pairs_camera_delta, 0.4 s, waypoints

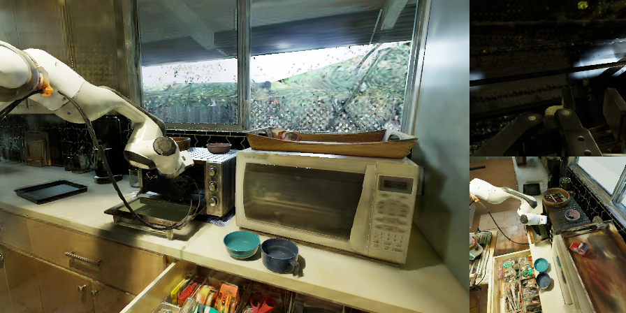R -270 122 1004, -16 46 88, -96 -28 -3, 28. Camera 433, 0 -98 -18

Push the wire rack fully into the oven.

position x=-4 y=+6 z=-32 rotation rx=-0.9 ry=+0.5 rz=+0.1 grip=-7
